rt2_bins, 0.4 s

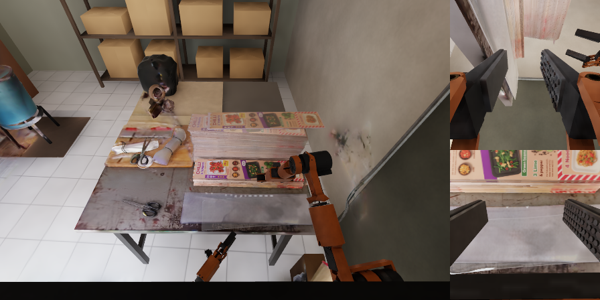R 566 -191 198, 46 -1 -89, -1 -100 0, 72. L 384 -28 58, 80 -60 -1, 0 -1 100, 33. Base. Camera 57 2 938, 68 0 -74, 0 -100 0

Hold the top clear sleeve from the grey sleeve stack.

0 128 129 124 127 130 127 3 123 123 115 129 129 126 130 128 128 128
